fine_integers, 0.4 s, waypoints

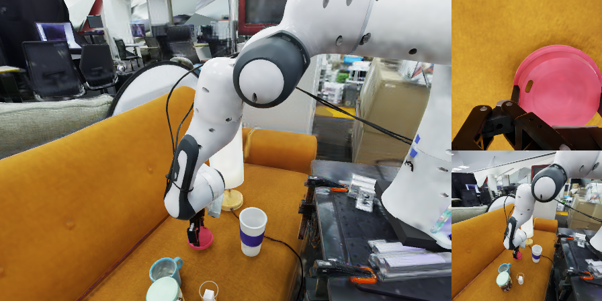R 559 -117 40, -6 2 -100, -13 99 3, 78. Camera 292 427 726, 23 -85 -48, -97 -24 -5
55886,-11741,3970,2099,-30797,-392,7817

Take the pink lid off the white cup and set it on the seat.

56468,-12131,2081,2243,-30676,-247,3804
